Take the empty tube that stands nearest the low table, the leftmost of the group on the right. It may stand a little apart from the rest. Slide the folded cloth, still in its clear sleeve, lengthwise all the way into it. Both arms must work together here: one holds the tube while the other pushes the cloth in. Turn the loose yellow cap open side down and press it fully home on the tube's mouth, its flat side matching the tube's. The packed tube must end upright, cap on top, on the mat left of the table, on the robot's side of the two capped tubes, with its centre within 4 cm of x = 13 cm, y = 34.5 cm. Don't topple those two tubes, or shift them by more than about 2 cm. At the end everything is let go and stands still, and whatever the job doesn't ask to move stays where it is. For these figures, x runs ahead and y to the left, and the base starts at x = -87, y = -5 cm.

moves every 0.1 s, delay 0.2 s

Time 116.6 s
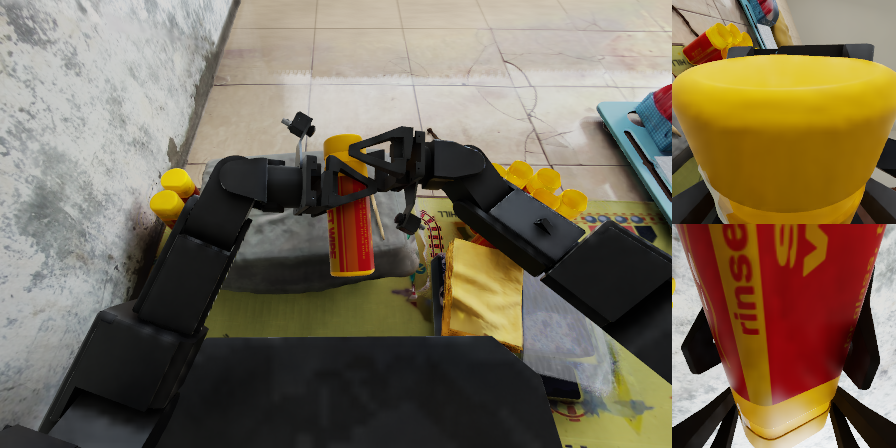C560 R502585324401484498516409461064e601585269 L511592314596527511529412461063e426604245

R499501494501497499500
R499502493501496499500
R498502492501496499500 L499499501
R498502491500497499500 L499498503
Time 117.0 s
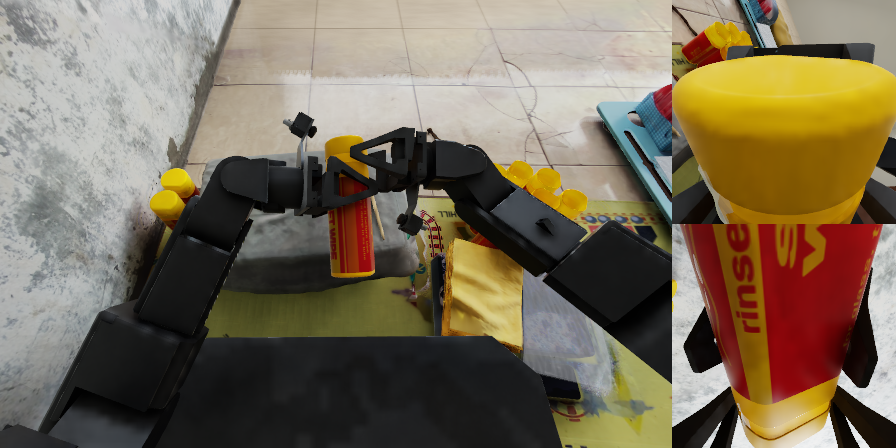C560 R503585323401485496516410460064e601584269 L511592313596527510529412461063e426604245

R498502490 L499498503
R498503490 L498498503
R497505490 L497498504
R496506490499499500500 L497498505
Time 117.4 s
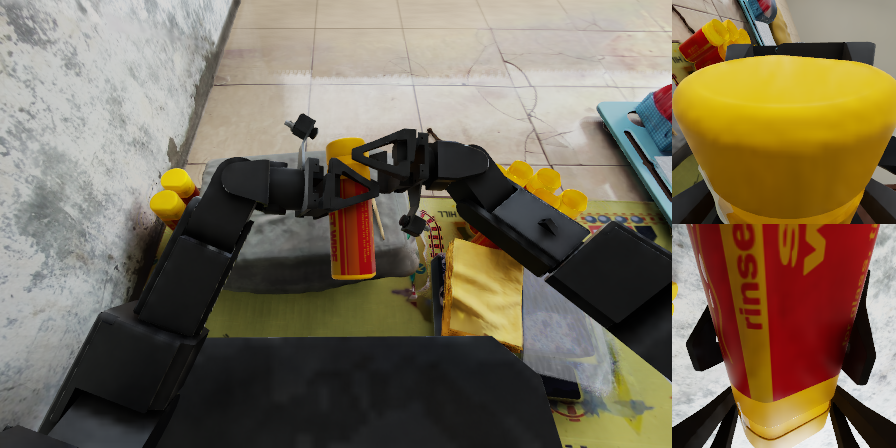C560 R503585323401485495515410460064e602584269 L512592313596526509528412461063e426604245

R496508490 L497498505
R497507489499499500500 L497498505
R497506489499500500500 L497498505
R496506489 L497498505
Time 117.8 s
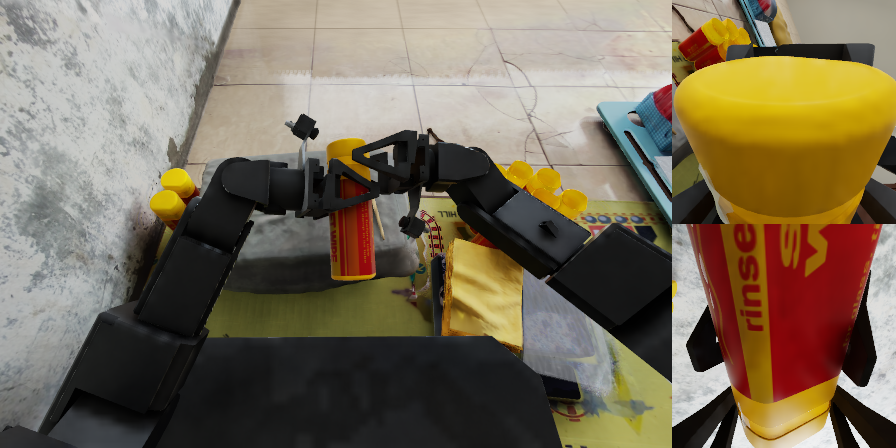C560 R504585323401484497515410459064e602584268 L512592313596527509528412461063e426604245

R496505489 L497498505
R496505490 L497497506
R496505490 L498497506
R496505490 L497497506
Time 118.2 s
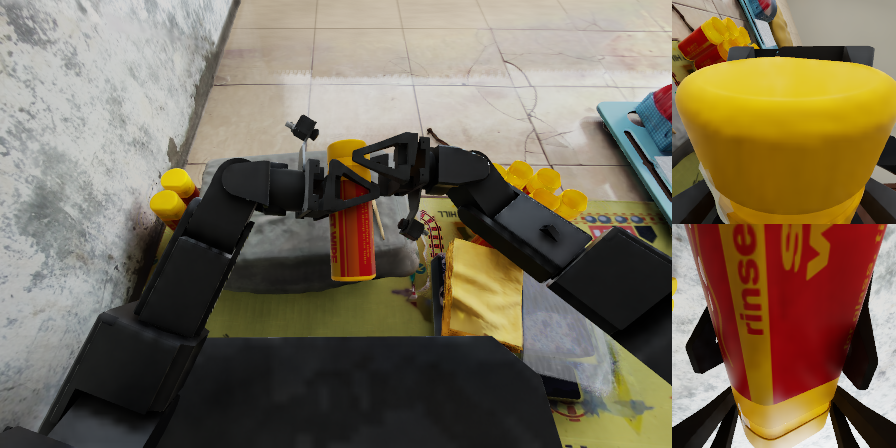C560 R504586322401484499515410459064e603585267 L512592312596527509528412461063e426604245

R496505490 L497497506
R496505490499498500524 L497497506
R496505490499498500524 L497497506
R496506491499498500514 L497497505
R500501502
R500499505
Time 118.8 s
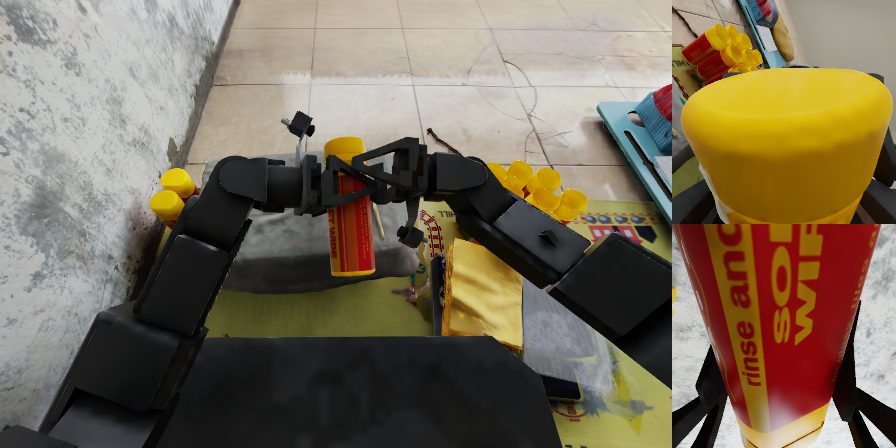C560 R503587318401484496516410461087e603585266 L511592314596526512529412461063e426604245

R500498504
R500499504
R504499505
R508500506
R518500509
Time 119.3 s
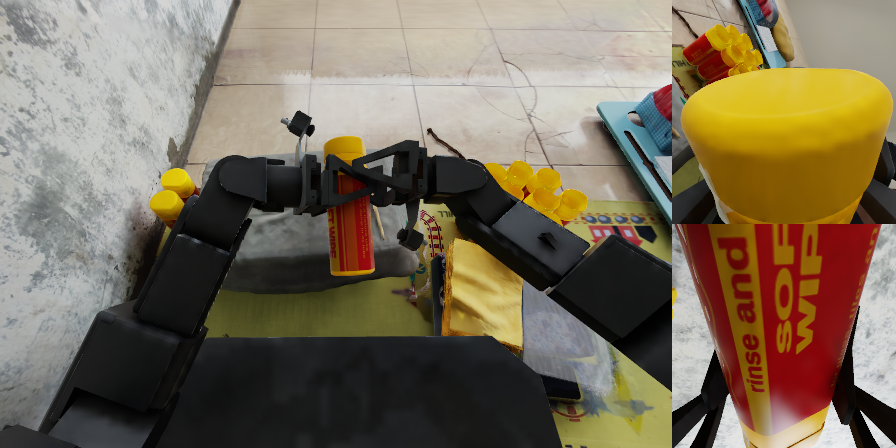C560 R503587319401484496516410460087e603586266 L511592314596526512529412461063e426604245

R527499514
R533499516
R530497516
R524496513
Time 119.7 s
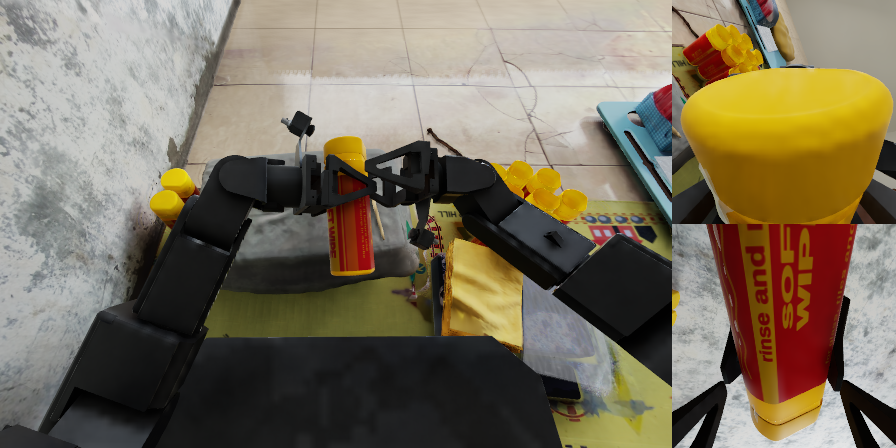C560 R510589320401484495517409462087e605584266 L511592314596526512529412461063e426604245

R519496511
R517495509
R513495508
R511495507
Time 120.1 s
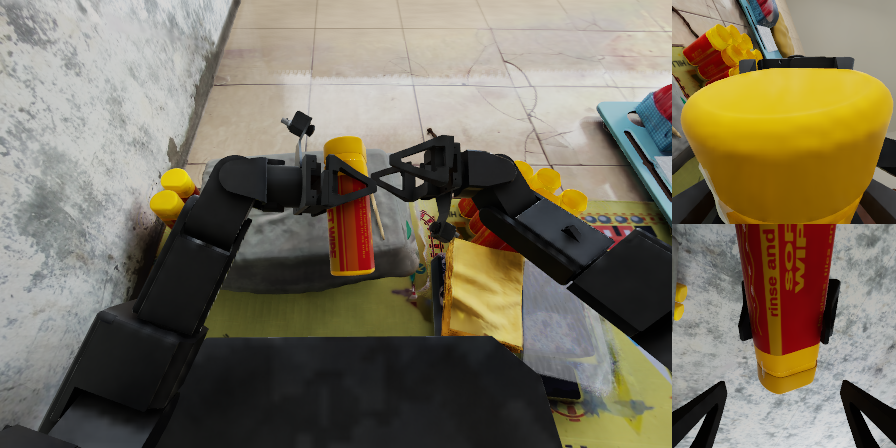C560 R517589323401484495517409462087e608582265 L511592314596526512529412461063e426604245

R511494507
R512494508
R513494508
R512494508
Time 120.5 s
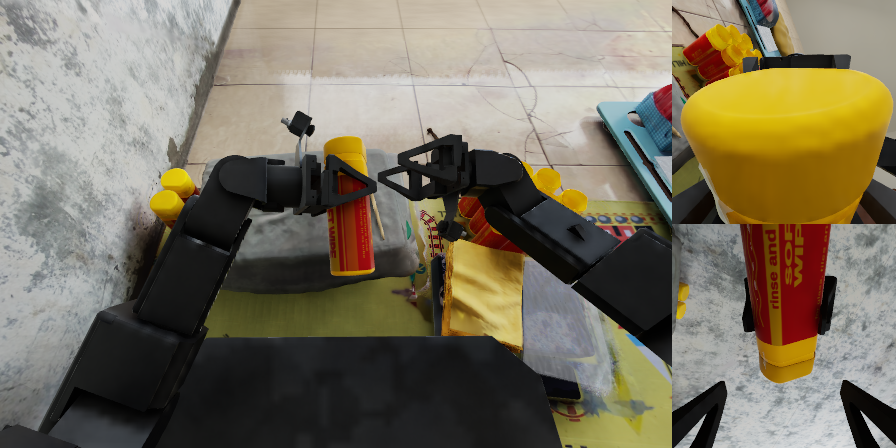C560 R519590323401484495517409462087e609582265 L511592314596526512529412461063e426604245

R510494507
R508494506
R506493505
R505493505
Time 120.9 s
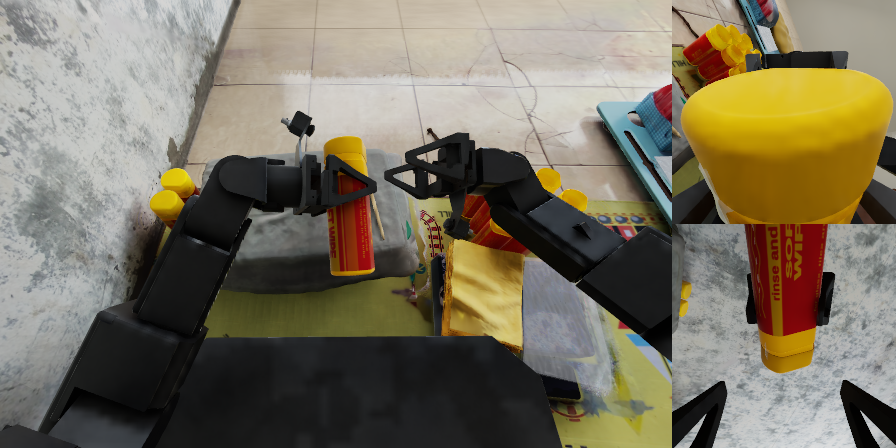C560 R521590324401484495516409462087e609581265 L511592314596526512529412461063e426604245

R505493505
R504493505
R503495504
R502498502
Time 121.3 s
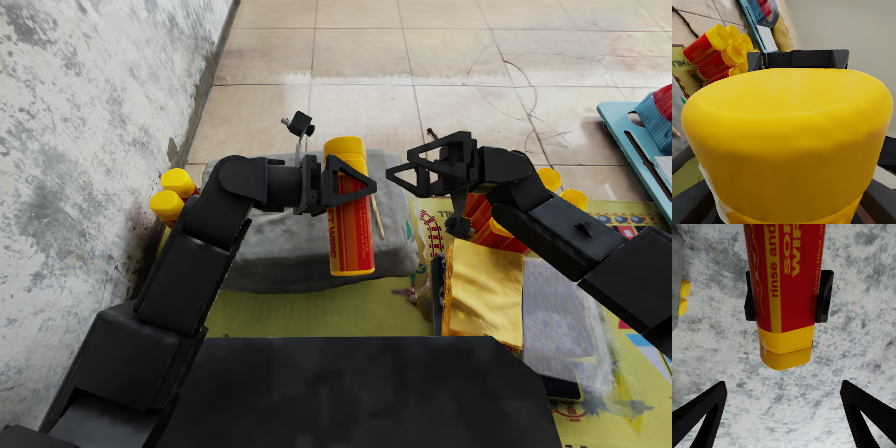C560 R522589325401484496516409461087e610581265 L511592314596526512529412461063e426604245

hold
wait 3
R498497502500498498494
R495496504501495497494
R490491509502490495476
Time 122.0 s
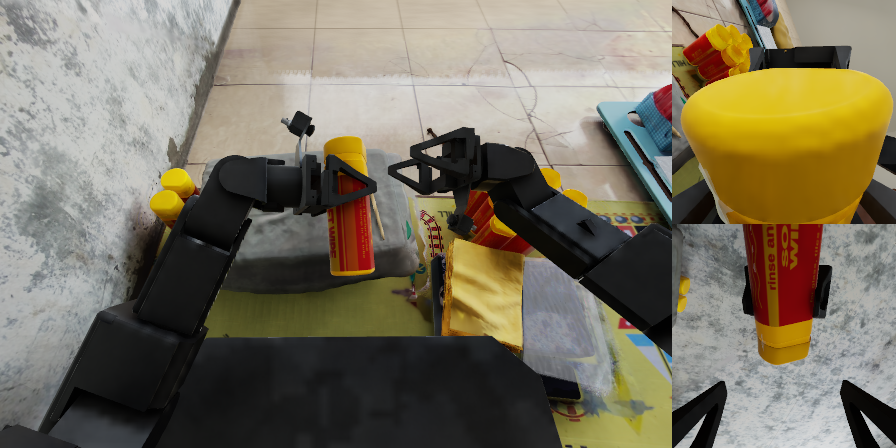C560 R523588326401485495516409461085e610579267 L511592314596526512529412461063e426604245

R483490513502486494480
R476487516503484494469
R472486516503483493480
R472489512502483493475
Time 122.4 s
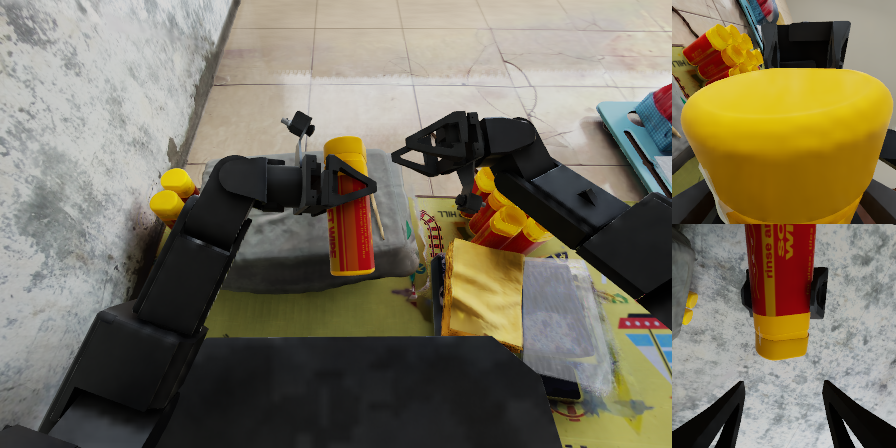C560 R521584330403495477514410460049e606574276 L511592314596526511529412461063e426604245

R473492510502484493487e472474540
R469497502501486494491e473475535
R468501496502486492500
R471503489501488495500
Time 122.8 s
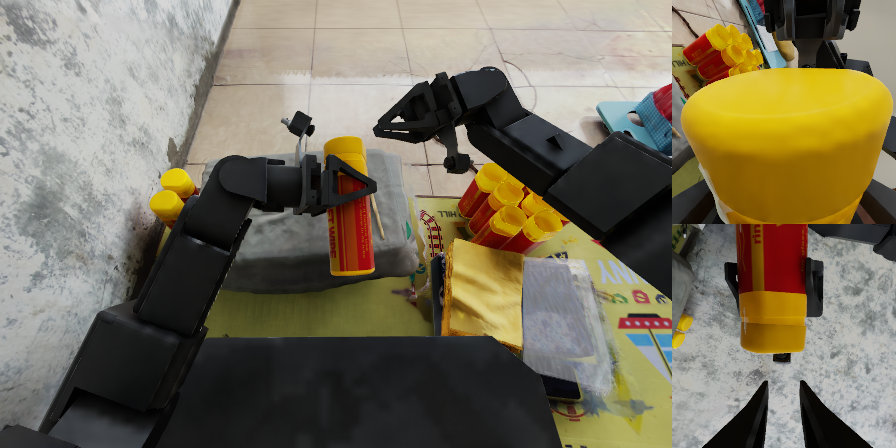C560 R512580335410506456514410460023e596567290 L511592314596526512529412461063e426604245

R473504487500491497500
R483506486500494498500e491487511
R489506486500496499500e498485509
R495508486501496496500
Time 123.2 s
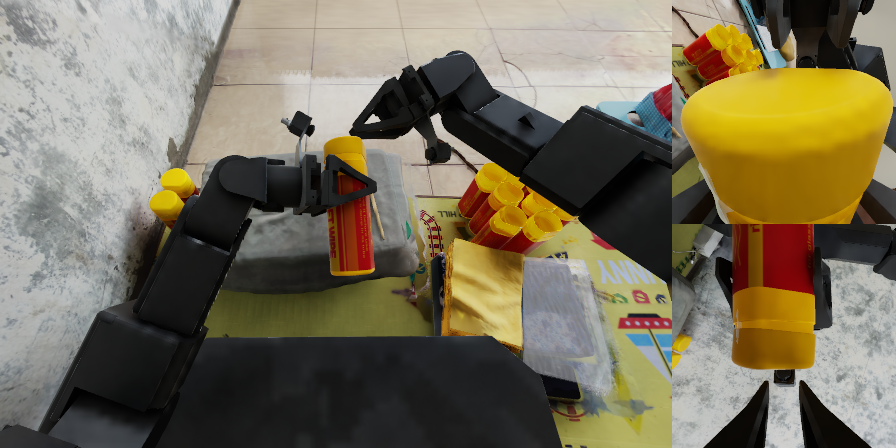C560 R503581330416509446516409461023e591562297 L511592314596526511529412461063e426604245

R501507488
R500507486
R498507485e504493501
R498506487e503489504
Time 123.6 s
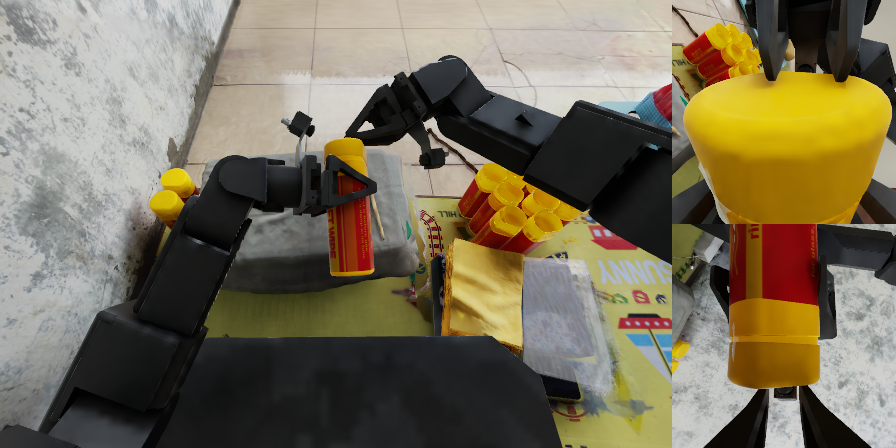C560 R503581329416510446515410460023e591558298 L511592314596527511529412461063e426604245

R500508488500497497500
R498505492 L499499502
R498503496 L499499502
R499501503499499500500e494491507 L499499502
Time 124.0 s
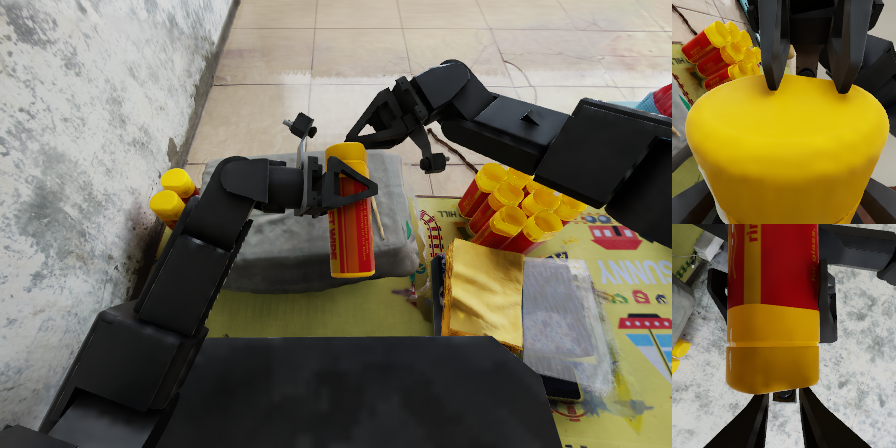C560 R503582328416511447514410460023e592555299 L511592314596527510529412461063e426604245

R499498509499501501500e492489509 L499499502
R510499515499505500500
R520498516498509504500
R516502509498506502500
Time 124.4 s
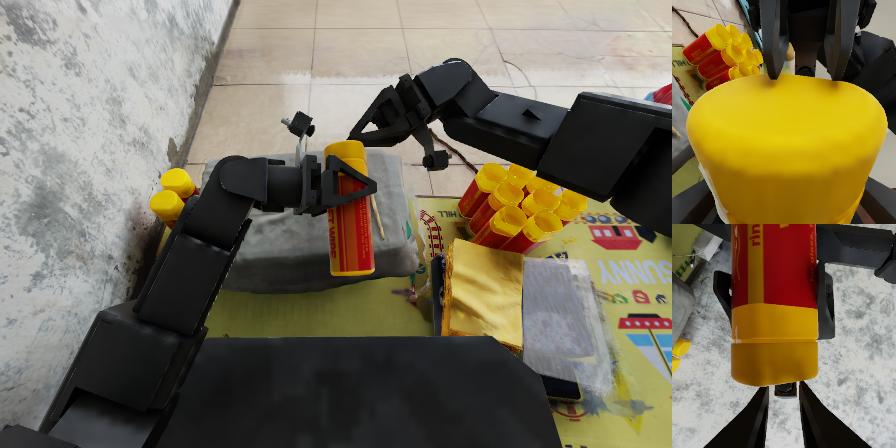C560 R506580332414508450515410460023e593553300 L511592314596526511529412461063e426604245

R519505506498507502500
R516505502498507503500
R518507500497506503500e513499493
R515508498497504502500e510497495
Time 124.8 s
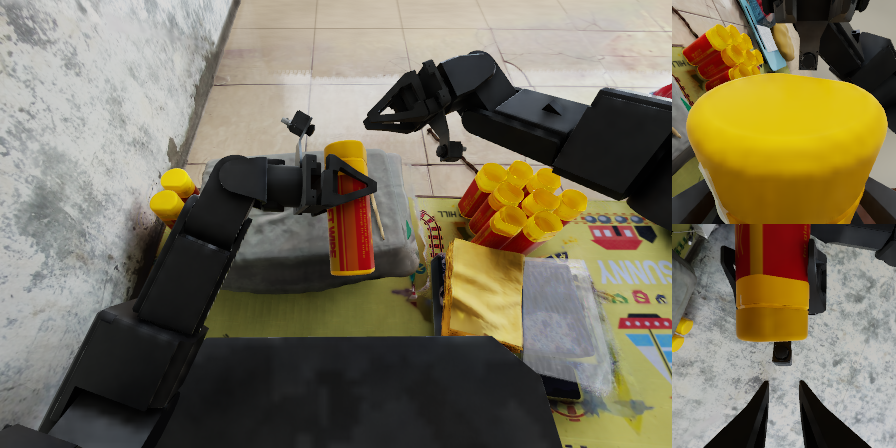C560 R513578337409505459514410458023e596552298 L511592314596526511529412461063e426604245

R509511496498502499500
R506505497
R506504498499502501500
R506503499499502502500
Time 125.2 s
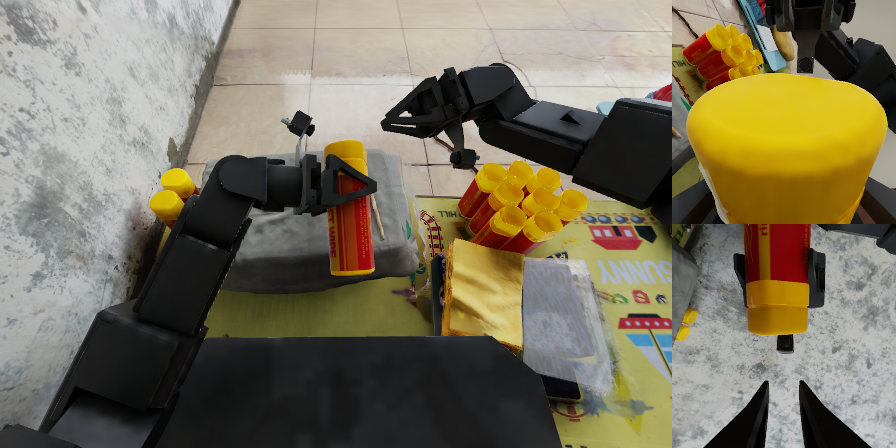C560 R518580337407502464514410460023e600552296 L511592314596526511529412461063e426604245

R506503498498502502500
R506506497498502501500e504498498
R506508496498502501500e503498498
R502509495
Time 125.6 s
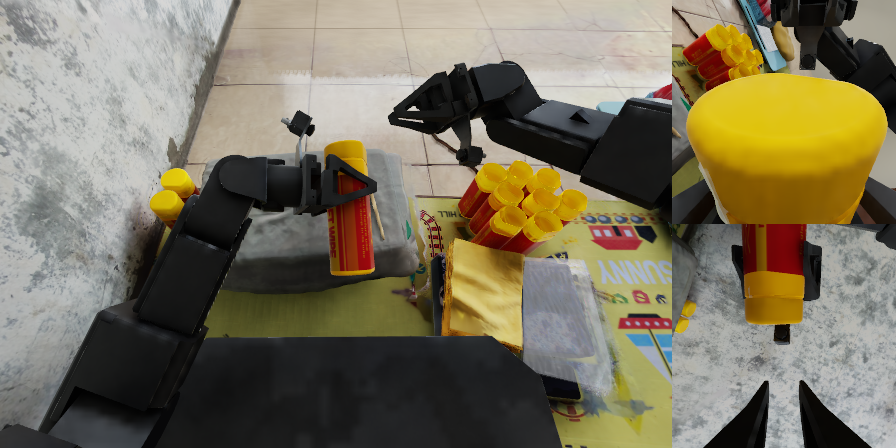C560 R521578339405498468516410458023e602552295 L511592314596526511529412461063e426604245

R499504496
R498503496
R498503497
R498503497
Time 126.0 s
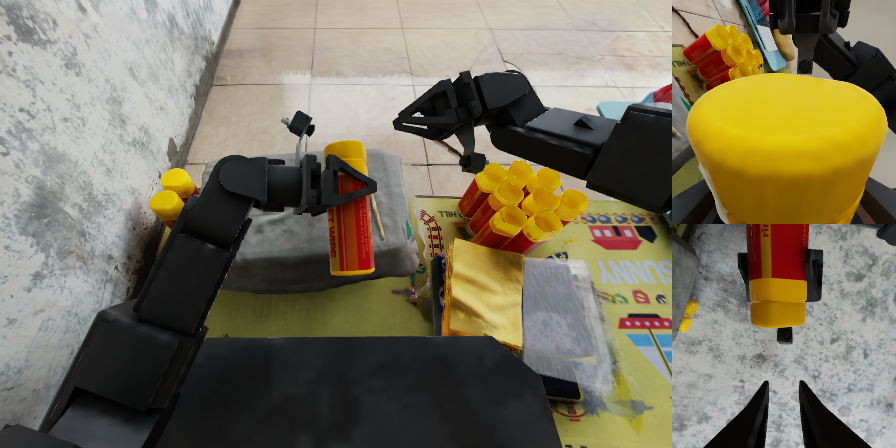C560 R522581338405499469514410460023e602551295 L511592314596526511529412461063e426604245

R498502497
R498502498
R498501498
R499500498
R499500498
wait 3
L496500502501499501490
L492500504502497502490
L482502510504493505490
L472503515506489508490
L465503517507488509490
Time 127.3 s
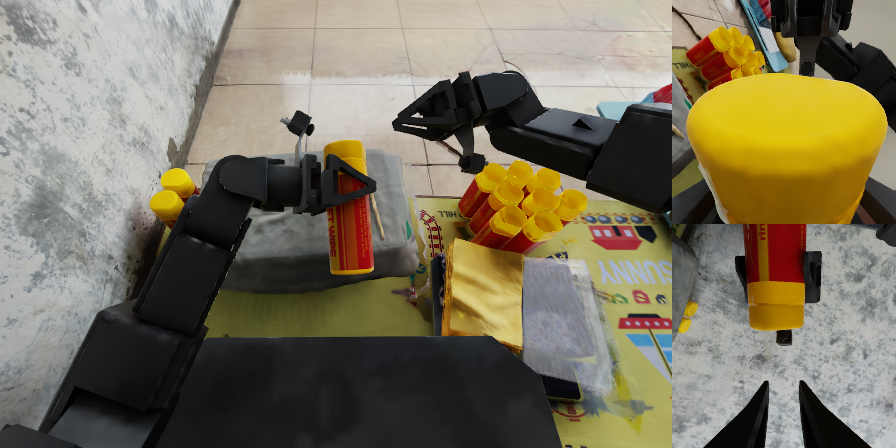C560 R522580338405499468515410460023e602551295 L509593317594529516533414460063e425604245

L465501516508488508490
L474501510505491506490
L474502509505491506490
L470501514507488508490
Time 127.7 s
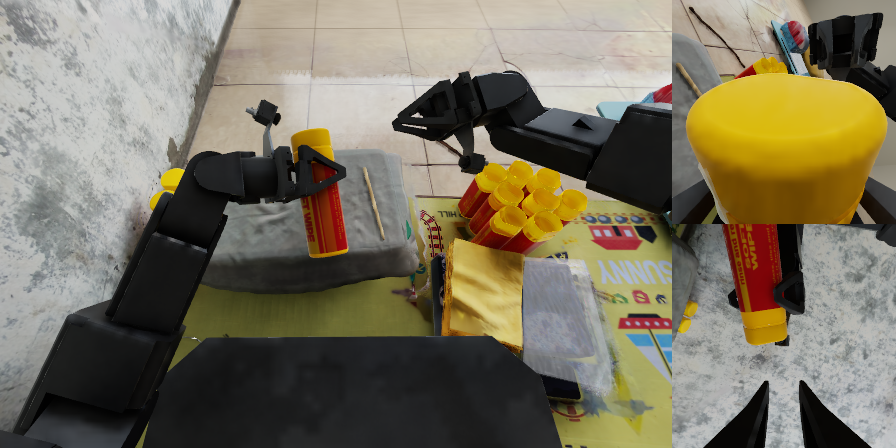C560 R522580338405499468515410460023e602551295 L496595325586538535550423460063e419602243

L473501510505491507490
L473501510506491507490
L469501513507488508490
L473501509505491506490
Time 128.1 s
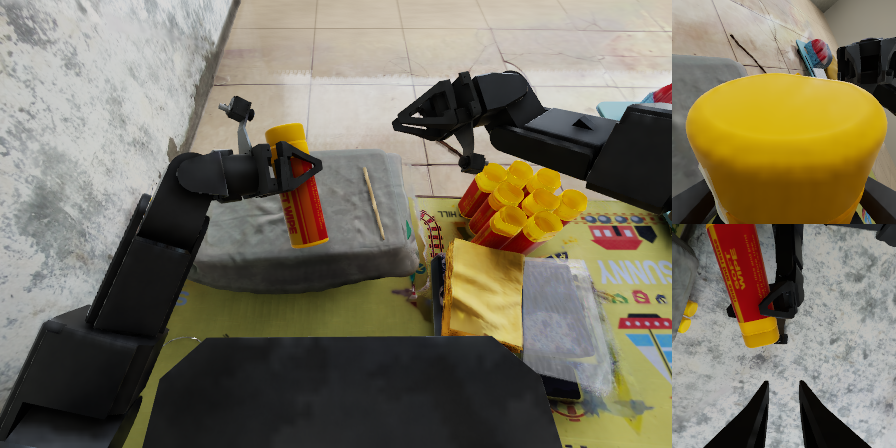C560 R522580338405499468515410460023e602551295 L487596331576542549562432462063e416601241

L473501510506491506490
L469502514507488508490
L474503510504491507490
L472504511504491507490
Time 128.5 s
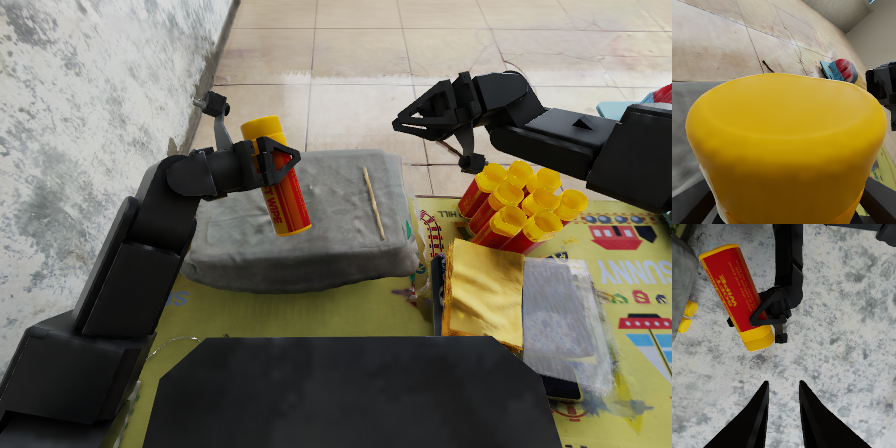C560 R522580338405499468515410460023e602551295 L476597337563544564574442466063e414600239

L467505515506488508490
L471506511504490506490e498500494
L470508509503490507490
L466508511505487508490
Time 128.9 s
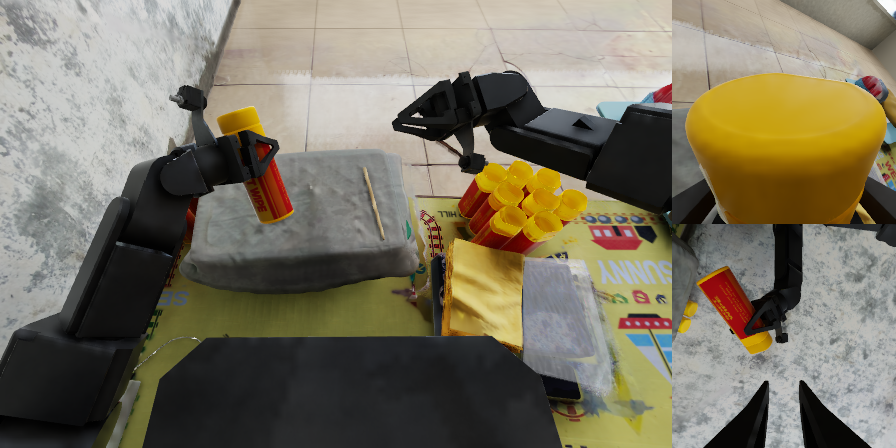C560 R522580338405499468515410460023e602551295 L466598342550543575583451473063e412600238

L473506508504490506490
L471508501503491506490
L463508499505488508490
L466508497504490507490
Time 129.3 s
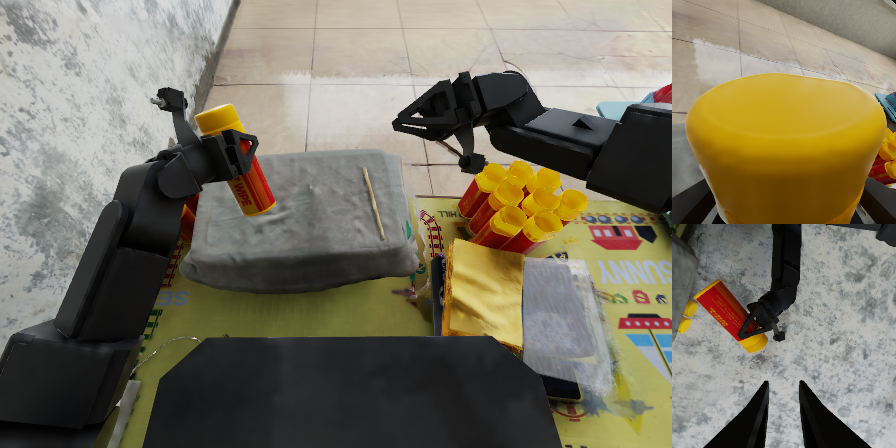C560 R522580338405499468515410460023e602551295 L454599346532540586591463483063e412600235

L468507492503491506490
L463506490505489508490
L464506488504490507490
L466505488504490507490
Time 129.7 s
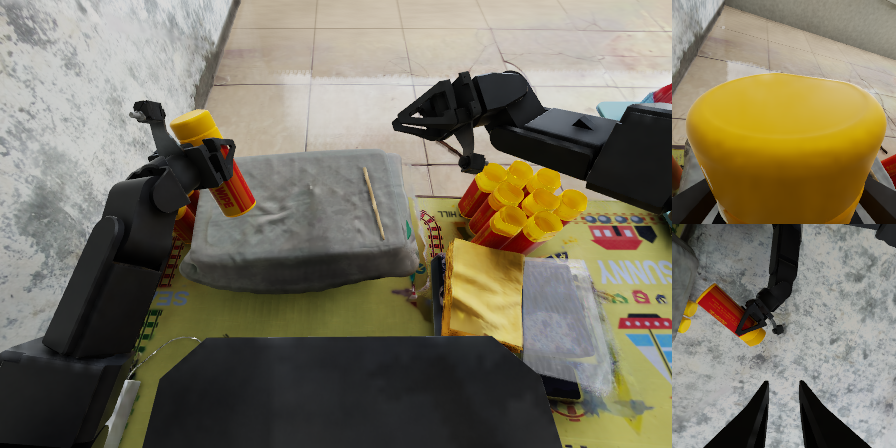C560 R522580338405499468515410460023e602551295 L443602345517537592596472494063e410600230

L463501489506489508490
L466503488505490507490
L465505487504490508490
L463504487505489508490
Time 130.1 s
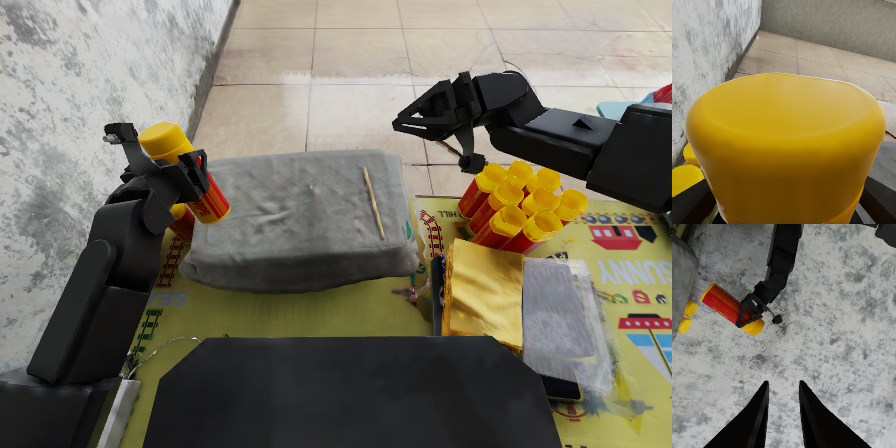C560 R522580338405499468515410460023e602551295 L430604341500530595598481506063e409599222

L464505488504490507490e503500483
L464508488504490507490e504501484
L462507488505488507490
L468510488503489505490
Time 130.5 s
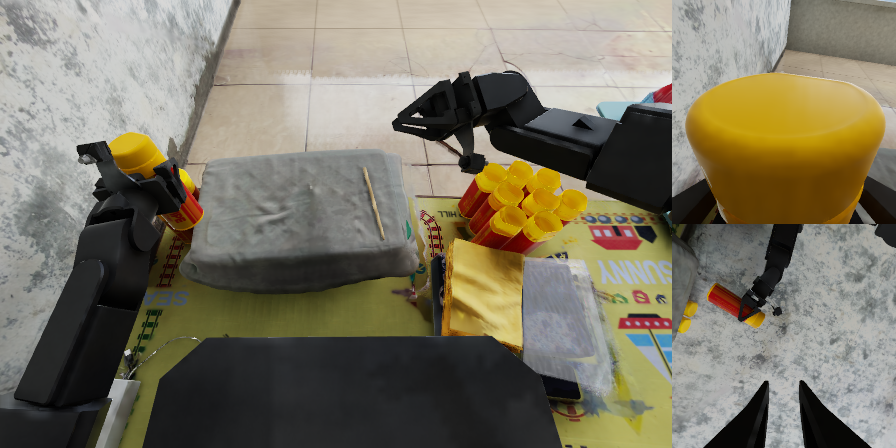C560 R522580338405499468515410460023e602551295 L416603338484520597598491518063e409599216

L470514487503491504490
L468516487504492505490
L471517487502492505490
L476526489500497503490
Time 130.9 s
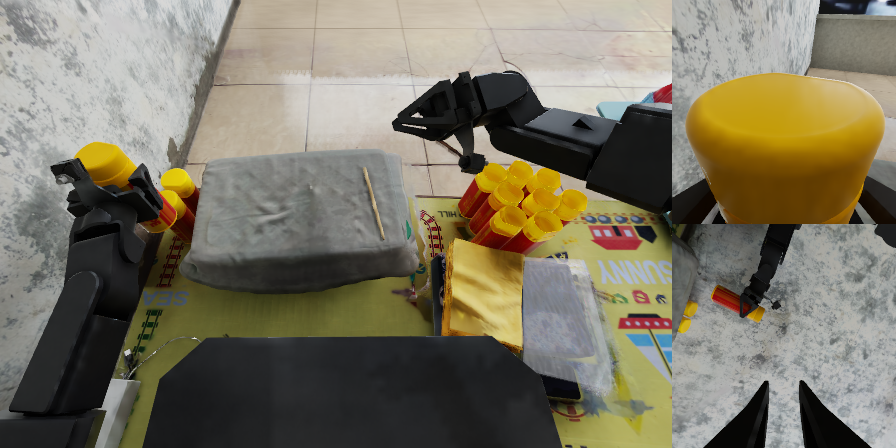C560 R522580338405499468515410460023e602551295 L402607334470510595595498531063e410599212

L480530491501501502490
L477534490499501502490
L480536491497504501490
L483536494498507502490
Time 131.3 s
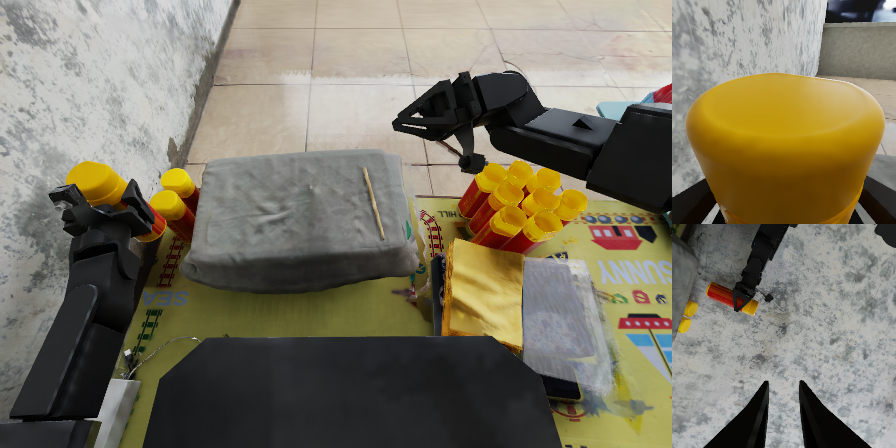C560 R522580338405499468515410460023e602551295 L397616332471506596596499529063e409598210

L484539495498508502490
L488532495496504501490
L492530498497503501490
L498528502500507501490
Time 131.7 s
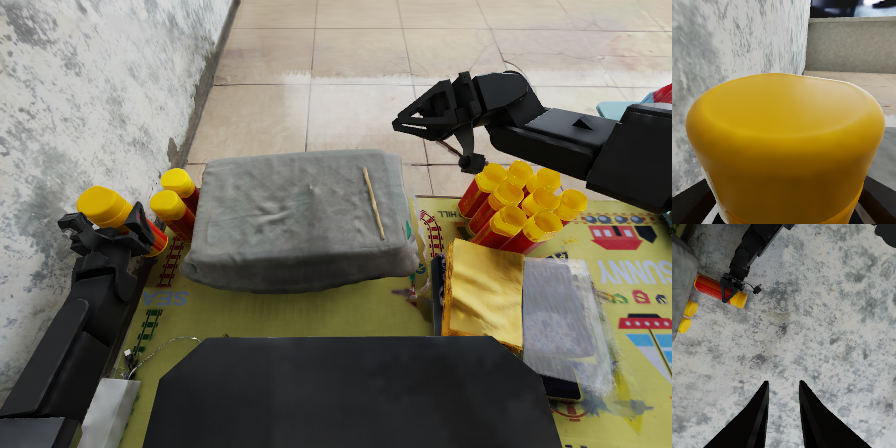C560 R522580338405499468515410460023e602551295 L393630329480509598598500520063e405596212

L495538502498507501490
L490541498497504502490
L491543497497502502490
L495536498497501501490
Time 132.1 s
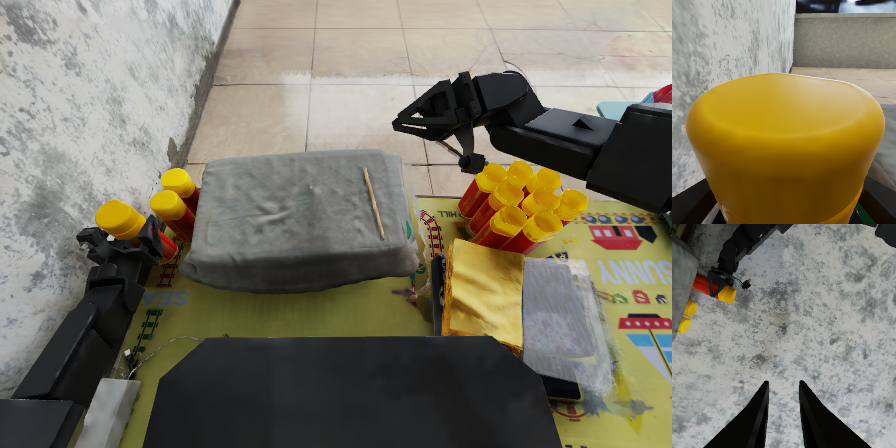C560 R522580338405499468515410460023e602551295 L394643330491505599600500509063e404596219

L496537498497500501490
L499533498
L501534498497499499490
L504523497497500499490
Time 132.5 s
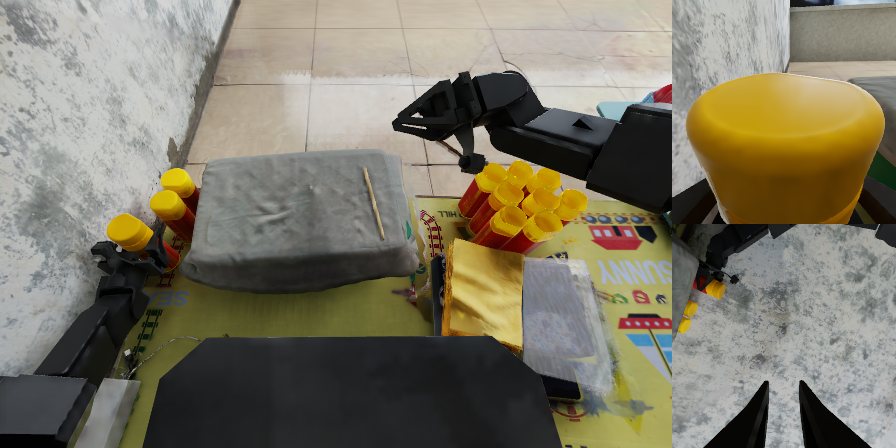C560 R522580338405499468515410460023e602551295 L391652330492505600600502508063e404596226

L504519497
L503516499
L504517501
L505516500
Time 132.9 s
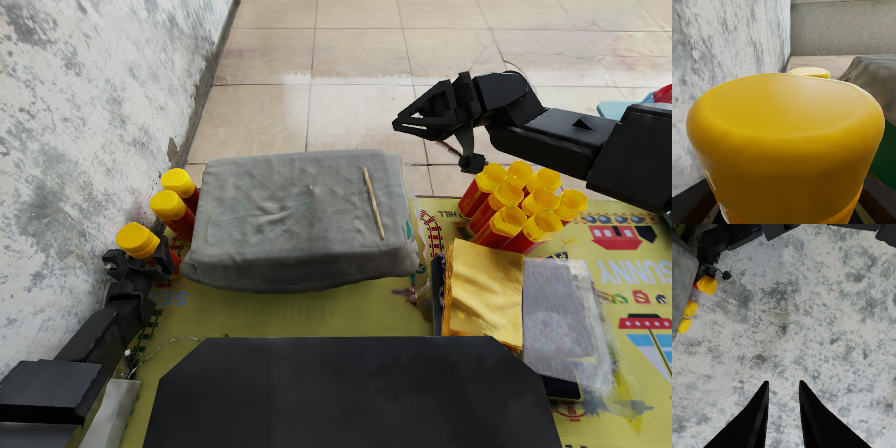C560 R522580338405499468515410460022e602551295 L391659330492507599600502508063e406596232

L505513498
L504512498
L505510499
L506511500
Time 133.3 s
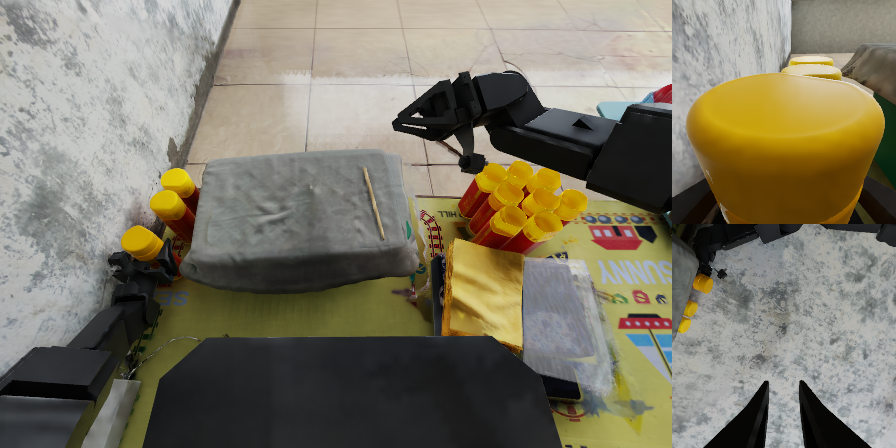C560 R522580338405499468515410460022e602551295 L390664330491507599600502508063e407596238

L506508500
L506508499
L505506499
L506505500
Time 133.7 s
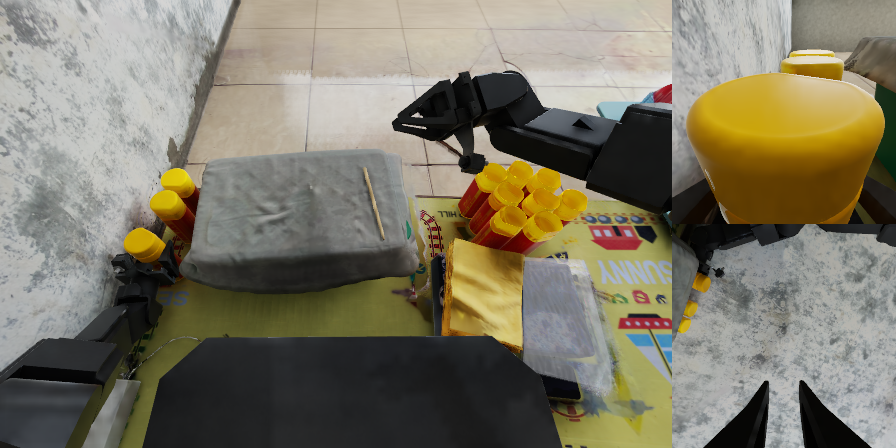C560 R522580338405499468515410460022e602551295 L390666330491507599600502509063e408596242

L507503501
L507503500
L507503500
L507502500
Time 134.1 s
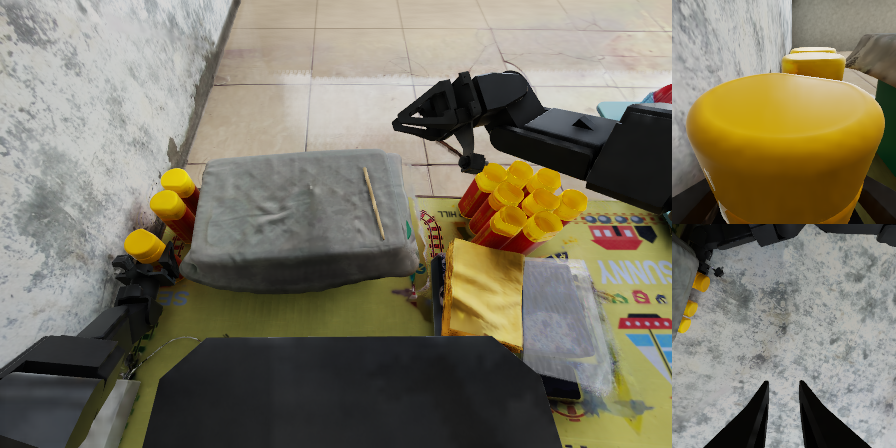C560 R522580338405499468515410460022e602551295 L390666330491508599600502509063e408596243

L505501501
L504500500
L504501500
L503500500
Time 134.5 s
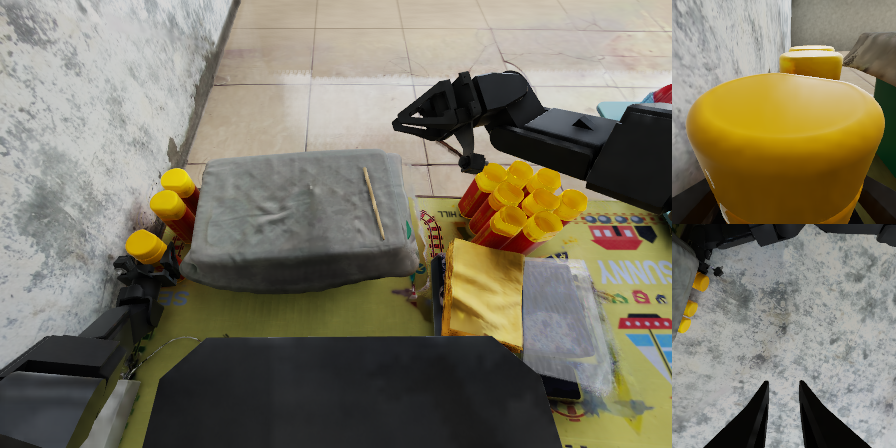C560 R522580338405499468515410460022e602551295 L391667330491508599600502509063e408596243

L502501500
hold
hold
hold
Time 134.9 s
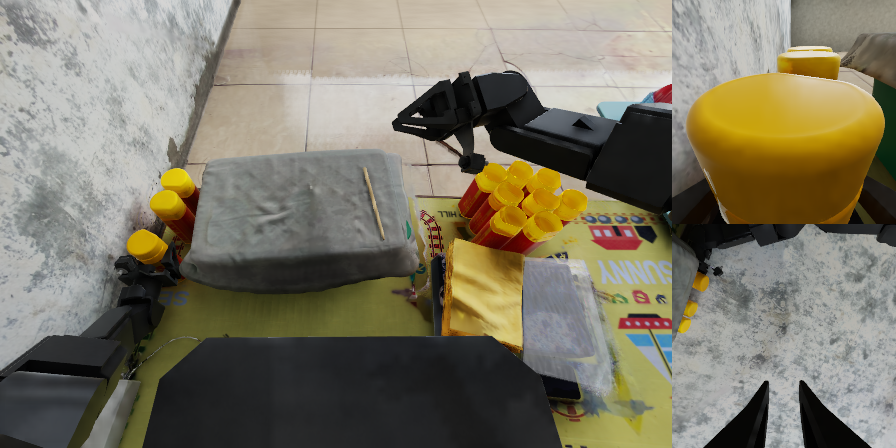C560 R522580338405499468515410460022e602551295 L392667330492507599600501508063e408596243

hold
hold
L500499500500499500526
L499500499500499500526
L499498499501500499518
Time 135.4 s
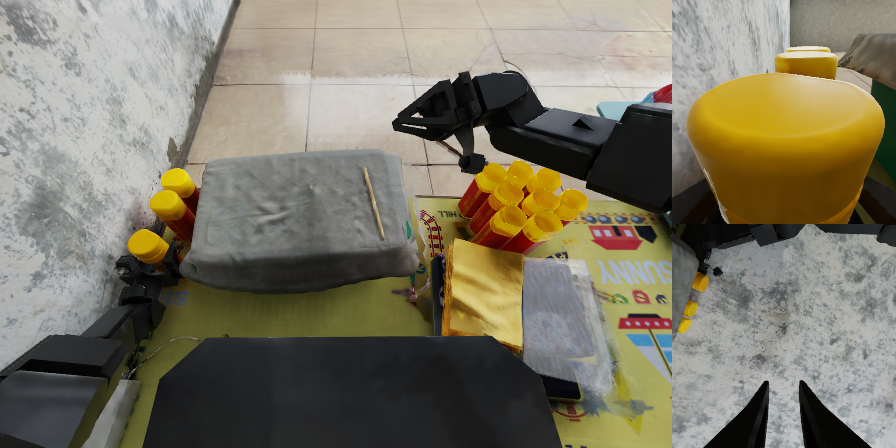C560 R522580338405499468515410460022e602551295 L392667330492508599600502508070e409596243

L497498500
L496498499
L496499499
L496498499
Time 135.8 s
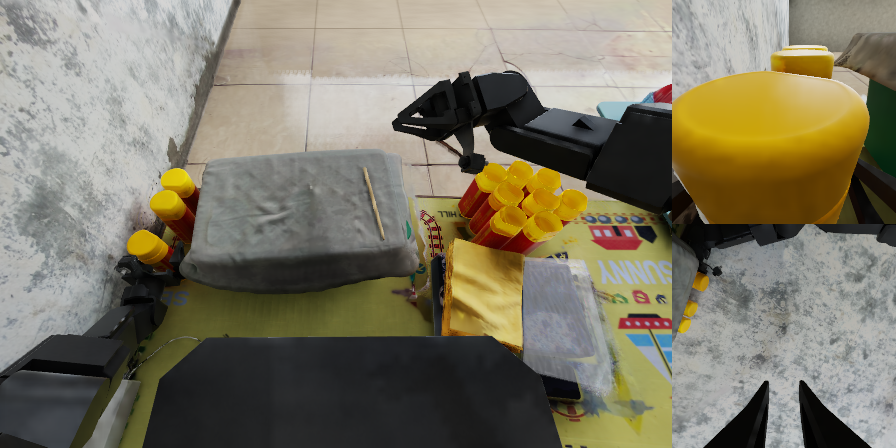C560 R522580338405499468515410460022e602551295 L393667330492508599600500508087e409597243

L497497498
L498496496
L500491492
L498488489
L497482486
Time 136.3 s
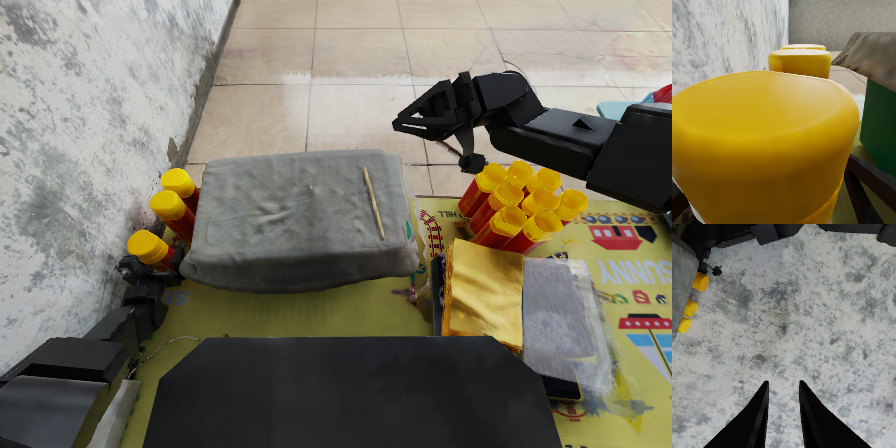C560 R522580338405499468515410460022e602551295 L394667329492509599600500508087e409597239

L495477486
L496472487503499501500
L498470488503499501500
L503464492503496501500
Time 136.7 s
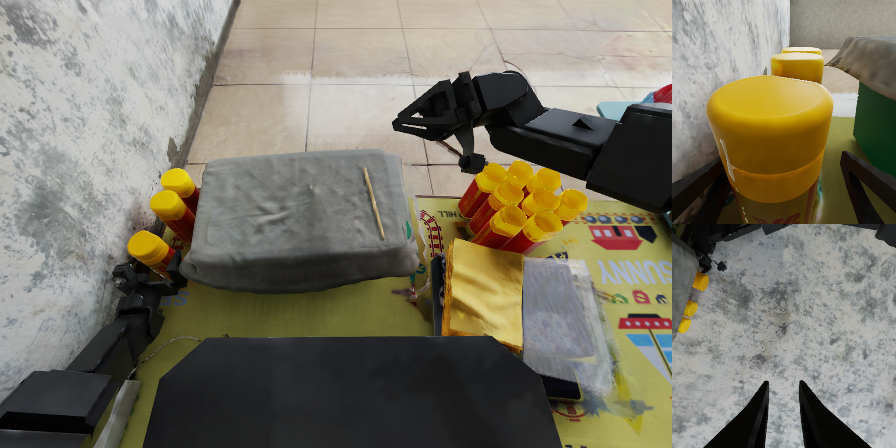C560 R522580338405499468515410460022e602551295 L394663322490510599600500510087e407598225

L503459495503493501500
L509455500505493500500
L512458504504493499500
L515469504504495498500
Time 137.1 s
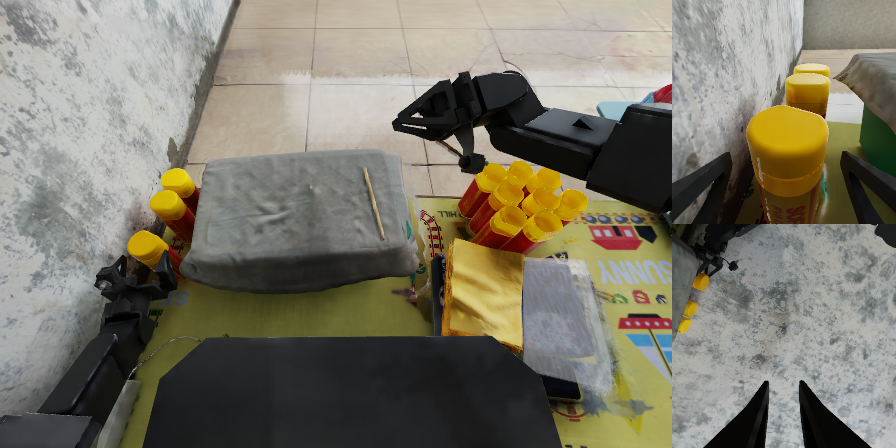C560 R522580338405499468515410460022e602551295 L393650318479510597598504521087e408598211

L513478502504497498500
L505489500
L502494499
L502498499
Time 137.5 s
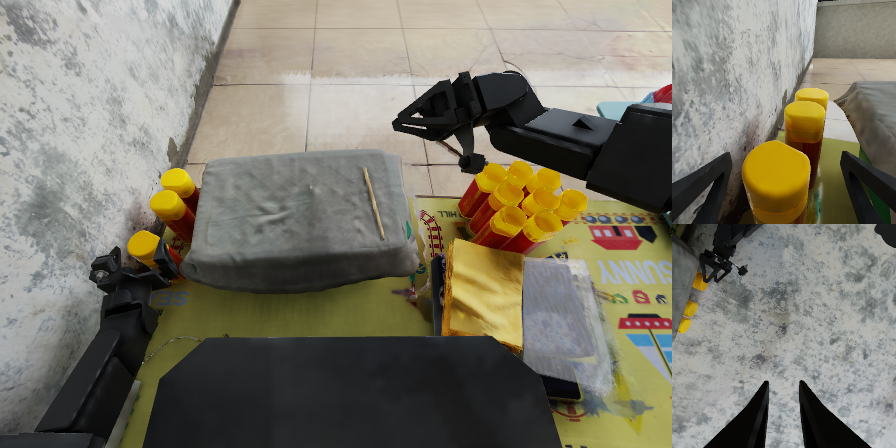C560 R522580338405499468515410460022e602551295 L396644319475508597597502525087e410598207

L501498499
L501498499
L502499499
hold
hold
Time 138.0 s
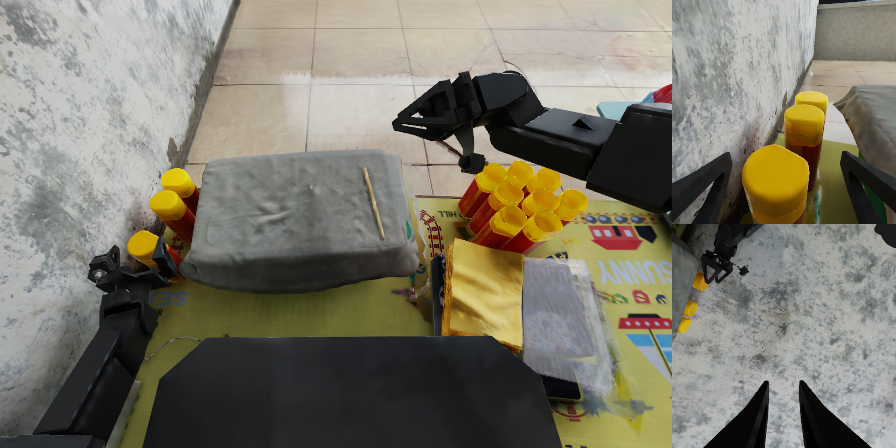C560 R522580338405499468515410460022e602551295 L396643319475507597597501525087e410598207

hold
hold
hold
hold
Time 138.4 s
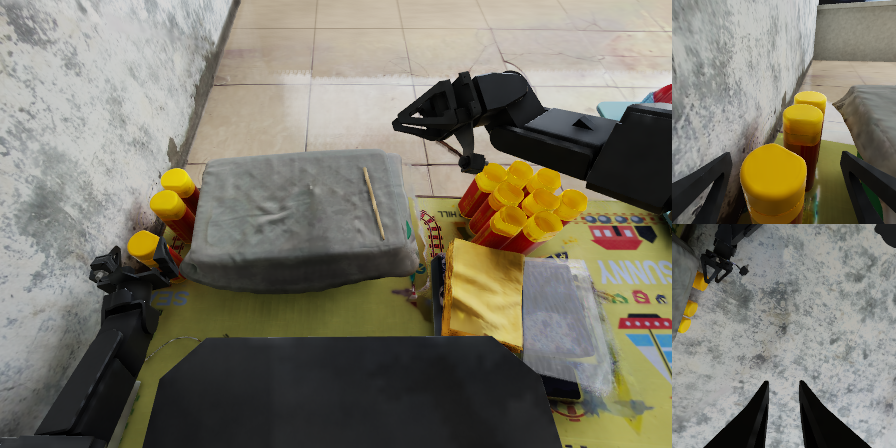C560 R522580338405499468515410460022e602551295 L397643319475507597597501525087e411599207

hold
hold
hold
hold
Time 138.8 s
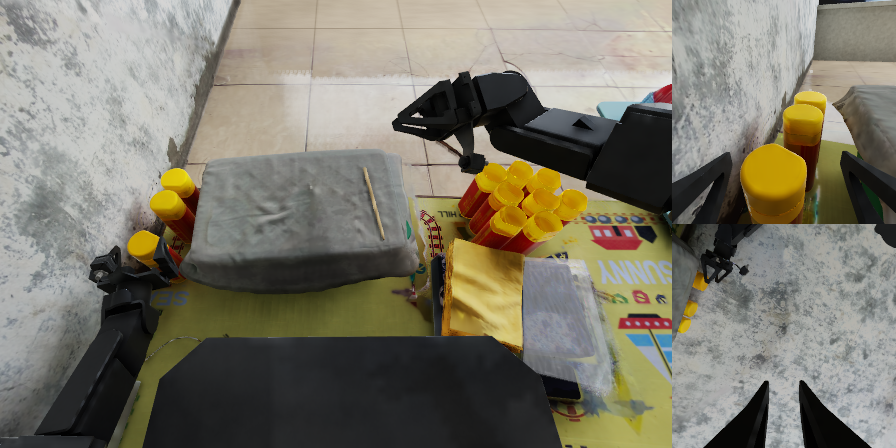C560 R522580338405499468515410460022e602551295 L397643319475507597597501525087e411599207

hold
hold
hold
hold
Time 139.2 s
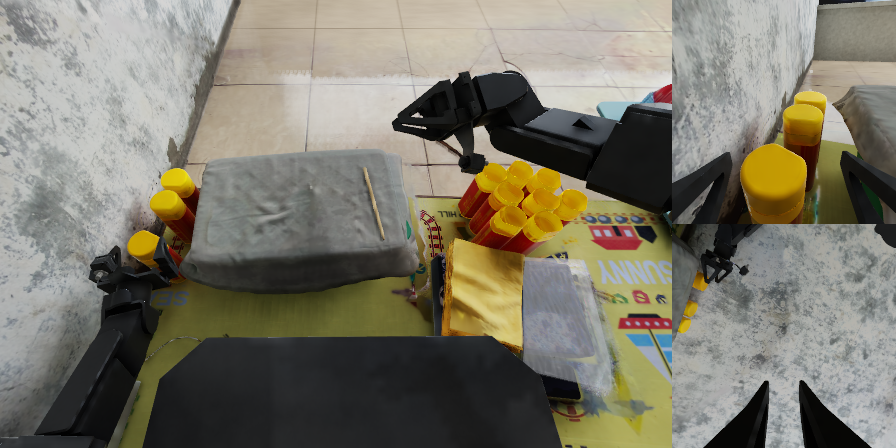C560 R522580338405499468515410460022e602551295 L397643319475507597597501525087e411599207

hold
